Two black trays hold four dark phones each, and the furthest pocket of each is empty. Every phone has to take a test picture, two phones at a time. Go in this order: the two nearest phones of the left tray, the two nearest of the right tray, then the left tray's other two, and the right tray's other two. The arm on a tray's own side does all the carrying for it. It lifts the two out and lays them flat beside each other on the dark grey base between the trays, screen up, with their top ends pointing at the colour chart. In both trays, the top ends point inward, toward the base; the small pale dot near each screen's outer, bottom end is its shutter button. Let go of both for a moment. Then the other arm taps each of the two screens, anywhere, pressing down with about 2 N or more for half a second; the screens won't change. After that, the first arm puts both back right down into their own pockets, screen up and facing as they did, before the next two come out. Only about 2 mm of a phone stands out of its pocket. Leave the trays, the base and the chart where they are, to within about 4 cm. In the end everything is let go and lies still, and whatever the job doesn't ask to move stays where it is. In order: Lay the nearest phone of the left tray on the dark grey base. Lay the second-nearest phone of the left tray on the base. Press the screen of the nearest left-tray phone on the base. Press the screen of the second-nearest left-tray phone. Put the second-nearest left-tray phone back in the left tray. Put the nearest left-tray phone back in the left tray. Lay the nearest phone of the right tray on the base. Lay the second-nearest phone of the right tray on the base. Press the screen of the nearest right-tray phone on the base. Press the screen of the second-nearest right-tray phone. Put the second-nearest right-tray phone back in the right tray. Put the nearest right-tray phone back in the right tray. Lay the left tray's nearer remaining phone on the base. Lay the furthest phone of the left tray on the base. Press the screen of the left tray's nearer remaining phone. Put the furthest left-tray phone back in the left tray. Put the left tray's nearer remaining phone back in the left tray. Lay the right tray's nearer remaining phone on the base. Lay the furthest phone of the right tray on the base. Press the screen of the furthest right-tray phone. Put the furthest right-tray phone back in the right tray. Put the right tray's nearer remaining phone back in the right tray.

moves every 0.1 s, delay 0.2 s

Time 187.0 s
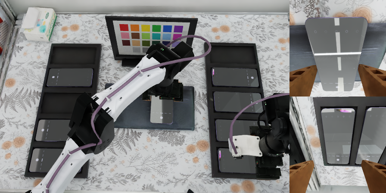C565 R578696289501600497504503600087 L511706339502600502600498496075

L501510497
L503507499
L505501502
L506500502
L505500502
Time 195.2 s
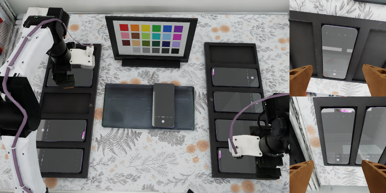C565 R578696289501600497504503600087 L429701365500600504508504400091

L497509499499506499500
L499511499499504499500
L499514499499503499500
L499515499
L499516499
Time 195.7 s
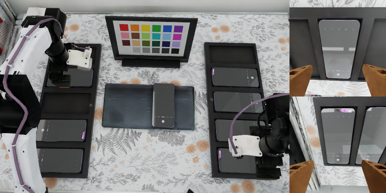C565 R578696289501600497504503600087 L428703365500600503501503400091

L499516499
L499516500
L499513500
L499510500
L499508499
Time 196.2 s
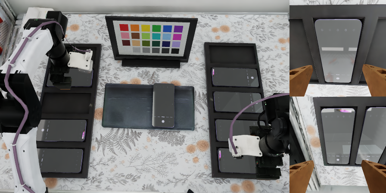C565 R578696289501600497504503600087 L428706365500600502501502400091

L499508499
L499508499
L499507499
L499505499
L500503500
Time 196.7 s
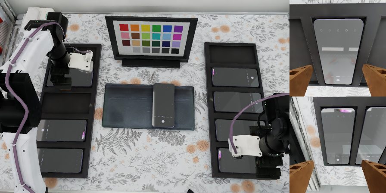C565 R578696289501600497504503600087 L428708365500600502500502400091

hold
hold
L502499500
hold
hold
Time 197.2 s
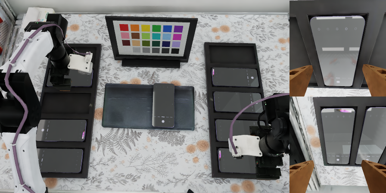C565 R578696289501600497504503600087 L427709365500600503499503400091

hold
L501502499
L501504499
L501506499499499500500
L500506500
L500507500498499500500
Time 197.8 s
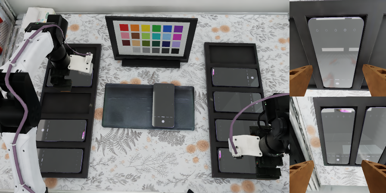C565 R578696289501600497504503600087 L427709364500600502499502400091

L500509499
L500510499
L500508499498499500500
L500509499
L500500500500500500500
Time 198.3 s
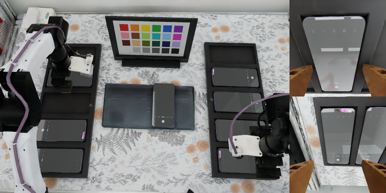C565 R578696289501600497504503600087 L427711364500600501499501400091

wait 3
L500500500500500500472
L500500500500500500472
L500501501500500500485
L500501500500500500489
L500501500500500500489
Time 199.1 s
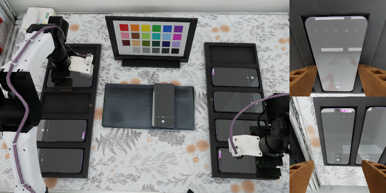C565 R578696289501600497504503600087 L427711364500600501499501400075

L500501500500500500489
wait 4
L500490502503500500490
L500479504505500500490
L500470506508500500490
L500462507510500500490
L500456508511500500490
L500450509512500500490
L500449509512500500490
L500452508512500500490
L504459503510496500490
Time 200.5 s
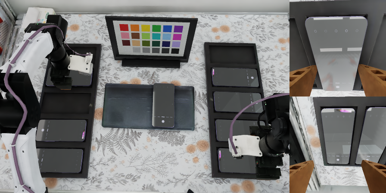C565 R578696289501600497504503600087 L427707365501600505499505400075

L508465499508493500490
L517469492507485499490
L524470488507478499490
L532469486507473499490
L535467488508471499490
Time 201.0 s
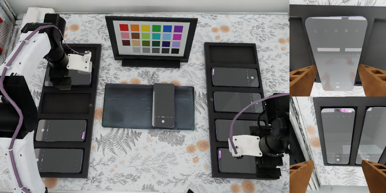C565 R578696289501600497504503600087 L429706361501600504509504401075

L533468490508469500490
L530469490507468500490
L529471490507467500490
L530471489507467500490
L531472489506467500490
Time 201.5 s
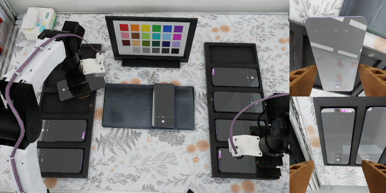C565 R578696289501600497504503600087 L443704353501600502540502408075

L532471491507467500490
L532472491506467500490
L532472489505466500490
L533472489505466500490
L533472488504466500490
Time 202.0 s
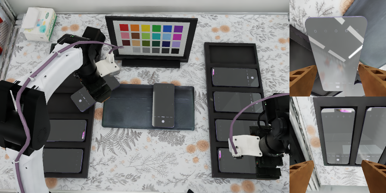C565 R578696289501600497504503600087 L456704347500600502569501428075

L533472489504467500490
L534472491503467499490
L535473494504467499490
L536476496503466499490
L536484495501467499490
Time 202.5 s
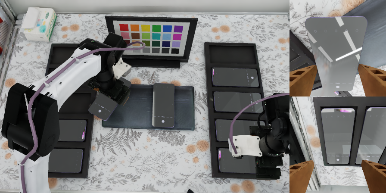C565 R578696289501600497504503600087 L469702342500600501590500456075

L536491494500467499490
L525492495500475500490
L520494496500480500490
L517494498501483499490
L513497501502487499490
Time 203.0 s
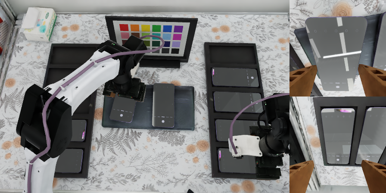C565 R578696289501600497504503600087 L480703339500600500599500486075

L512500501502491499490
L510501503503495499490
L509502503503497499490
L508502503503498500490
L507502502503498500490
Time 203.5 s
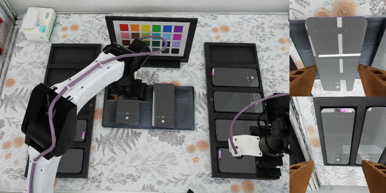C565 R578696289501600497504503600087 L482706339501600499600499496075

L507502502503499500490
L507503501503499500490
L507501502503499500490
L507498502503499500490
L507496502504499500490
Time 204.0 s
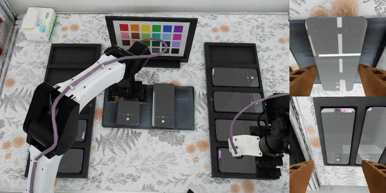C565 R578696289501600497504503600087 L482710339500600499600500496075

L507494501504499499490
L506493501503499500490
L507491502503499500490
L506490503504499499490
L505490504504499499490
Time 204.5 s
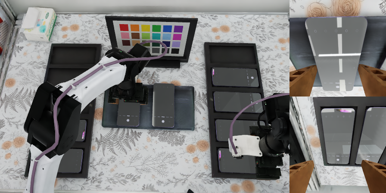C565 R578696289501600497504503600087 L482711338500600499600500496075

L503490505503499499490
L501490505503499499490
L501491505
L501491505
L501492504
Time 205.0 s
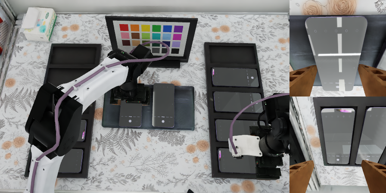C565 R578696289501600497504503600087 L484711338500600499600500497075

L500492504
L499494502
L499495501
L499497501
hold
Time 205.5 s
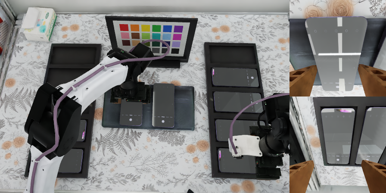C565 R578696289501600497504503600087 L484709339501600501600499498075

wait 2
L498507499498501501490
L498513497497501502490
L497517496496500503490
L497521496495500503490
L496524495494500503490
L496526494494501504490
L497523495494500503490
L497520496495500503490
L497520496495500503517
L497520495495500503517
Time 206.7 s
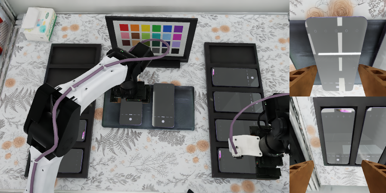C565 R578696289501600497504503600087 L484709339501600502600499498075

L497520495495500503513
L496522493494501503500
L496522493494501503500
L496522493494500503500
L497513495496500502500
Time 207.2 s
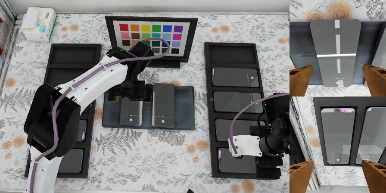C565 R578696289501600497504503600087 L484709339502600502600499498091

L498502498499500501500
R491501506501501502500 L500486501502500498500
R482503512501501503500 L501476502505500497500
R471503521501502505460 L502471503506500496500
R463501529503504508460 L502465504507500495500
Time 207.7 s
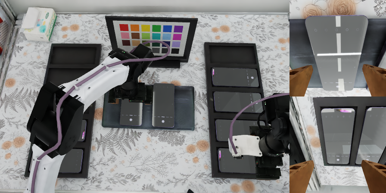C565 R577696290501600496504504600087 L484712339500600500600500498091

R459497536505506510460 L502463504508500495500
R467494532506507509460 L502469503506500496500
R465494532505507509466 L494475500504500497500
R462494532505507509486 L486479498
R456494535505506510500 L480479496
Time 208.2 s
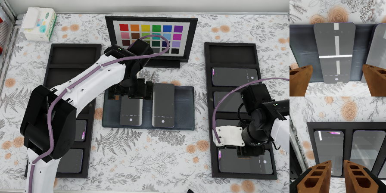C565 R566698297495600495505505600006 L485705340504600505600496497091

R464494529505506510500 L481482495
R464494529504506510500 L470486494500501500500
R462494531504506510500 L461490491
R455495535504505511500 L452491488498502501500
R461495530504505510500 L460489492
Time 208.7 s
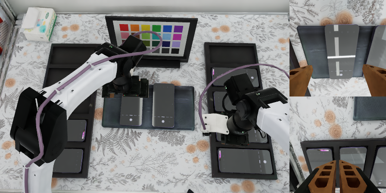C565 R554698306489599497509504600003 L478701340504600506600496498091

R461495529504505511500 L463487494
R459494530504505511500 L462489491500503499500
R454494534504505512500 L456489489499503500500
R460495530504504511500 L464490492
R460496530504505511500 L464490490499504499500
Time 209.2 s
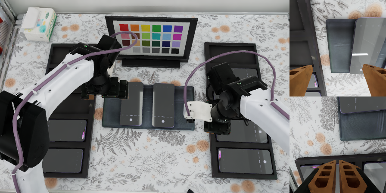C565 R542698315481598499512503599003 L461699338502600504600498500091

R458497530503505511500 L463491487499504500500
R453497534504504512500 L456491485498504500500
R459496530504504511500 L463490486498503500500
R459498530504504511500 L472490487498504500500
R459499530503504511500 L480491485498504500500
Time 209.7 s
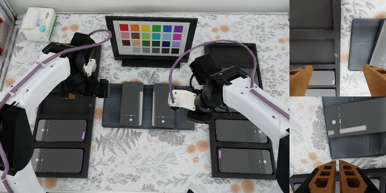C565 R530700324474597501516503599003 L446697338501600504600499501091

R457501530503503511500 L482493484497504500500
R460501527503503511500 L482493484497503499500
R468498522503503510500 L485493485498502499500
R472499519503502509500 L491494485498502499500
R475500518503502508500 L496494486498502499500
